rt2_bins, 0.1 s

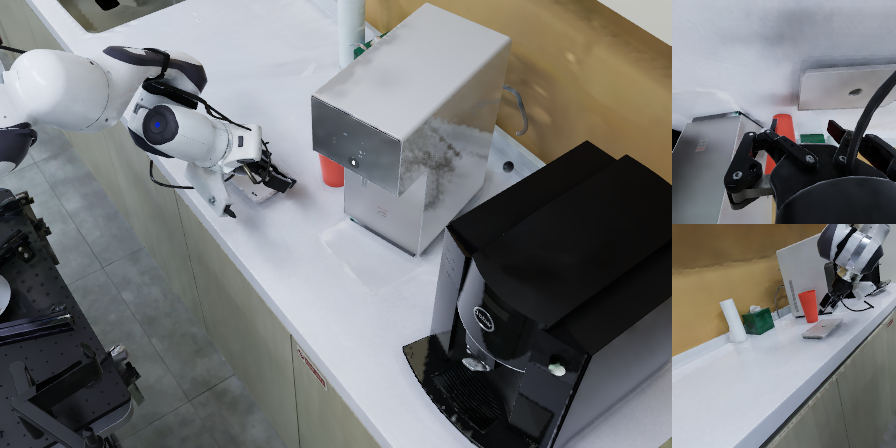R 616 -157 62, 68 3 -73, -2 100 3, 84. Camera 79 -1126 1193, 37 53 -76, 82 -57 0

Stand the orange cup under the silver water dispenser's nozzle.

0 130 126 129 127 127 127 0
